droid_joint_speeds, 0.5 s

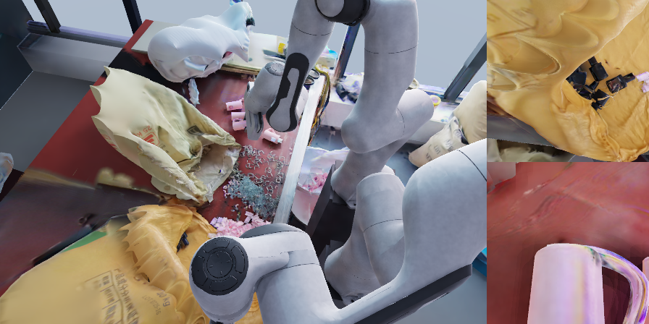R joints -50 25 18 -156 -22 194 16, 396 -307 34, 31 5 -95, 28 -96 4, 30. L joints 14 -33 21 -152 13 119 69, 298 361 312, 0 -1 -100, 2 -100 1, 78. Camera 248 471 1002, 11 -53 -84, -98 -20 0

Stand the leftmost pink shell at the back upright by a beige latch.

[1.03, -0.31, -0.97, 0.00, -0.46, -0.70, 0.27, 0.75, 0.00, 0.00, 0.00, 0.00, 0.00, 0.00, 0.00, 0.00]
